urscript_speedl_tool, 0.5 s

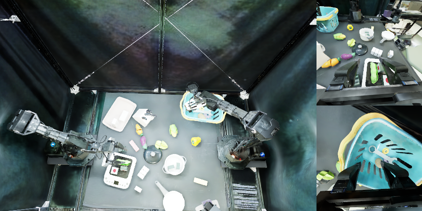R 236 1139 485, -5 99 13, 93 1 36, 60. L -173 1119 192, 89 43 -16, -13 -10 -99, 60. Camera 1248, 1 91 41, 100 -1 0

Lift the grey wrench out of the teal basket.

speedl(in_tool([0.007, 0.009, -0.026, -0.01, 0.00, 0.58]), a=5) # right
rq_move(0) # right
speedl(in_tool([0.000, 0.000, 0.000, 0.00, 0.00, 0.00]), a=5) # left
rq_move(0) # left
